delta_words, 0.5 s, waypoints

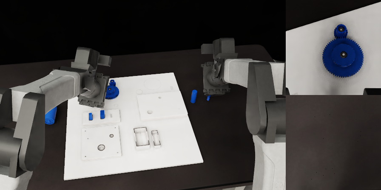R 225 678 672, -2 76 65, 100 0 3, 10. L -144 682 622, 12 79 61, 98 0 -21, 26. Camera 706, 0 71 70, 100 0 0

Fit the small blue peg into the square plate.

R up 8 near 1 close 10 L left 7 up 56 near 31 tipaway 2 tipright 1 close 1
